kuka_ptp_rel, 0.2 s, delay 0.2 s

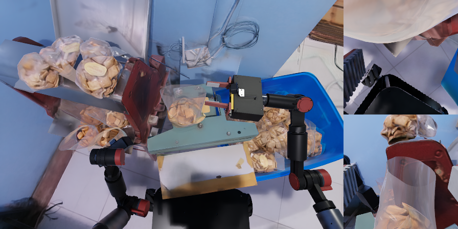R joints 159 -99 -92 -52 83 78 -52, 512 39 298, 10 100 2, 99 -9 -13, 66. L joints -109 -102 96 -130 13 132 -37, 389 389 -41, 28 -3 -96, 59 -78 20, 70. Camera 211 132 895, 35 4 -94, 4 -100 -3

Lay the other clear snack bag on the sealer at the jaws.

R: PTP_REL {A1 -0.88, A2 -0.66, A3 -0.34, A4 0.73, A5 -0.01, A6 -0.81, A7 -1.54}
R: GRIP(53.0)
